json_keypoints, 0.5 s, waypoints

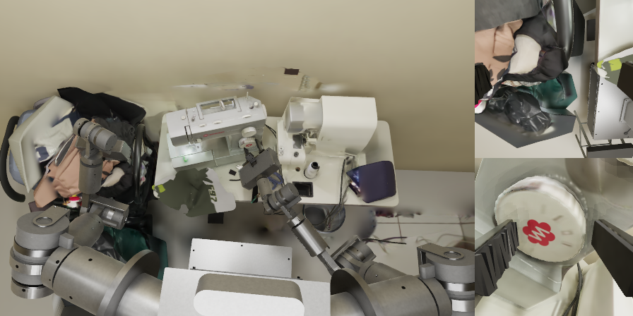R 536 -4 158, 89 27 -36, 44 -68 59, 55. L 414 518 206, 1 -2 -100, -5 -100 2, 96. Camera 3 23 1458, 34 2 -94, 8 -100 1
{"right": {"points": [429.1, -35.8, 202.0, 519.4, 21.9, 136.2, 552.8, -29.1, 180.4]}, "left": {"points": [413.0, 520.6, 326.2, 411.5, 460.2, 207.4, 417.4, 575.8, 205.0]}}

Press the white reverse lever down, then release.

{"right": {"points": [393.3, -44.6, 231.1, 483.7, 12.7, 165.3, 516.9, -37.9, 209.3]}}
